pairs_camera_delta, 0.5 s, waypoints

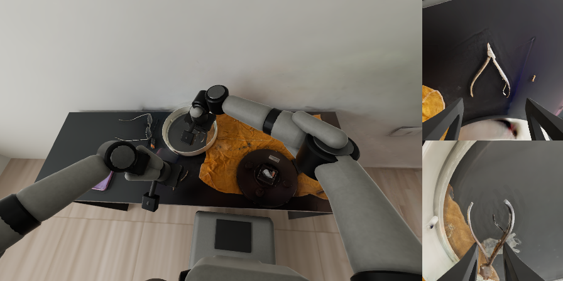R -32 -40 702, 9 45 89, -90 -35 26, 24. L -135 119 596, 11 32 94, -96 -22 19, 60. Base. Camera 631, -7 -45 -89

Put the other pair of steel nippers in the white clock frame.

R: position x=-1 y=+3 z=+6 rotation rx=-0.1 ry=+0.6 rz=+0.6 grip=+23 | L: position x=+1 y=+1 z=+1 grip=-1 | base forward=+0 left=+0 turn_left=+0.0
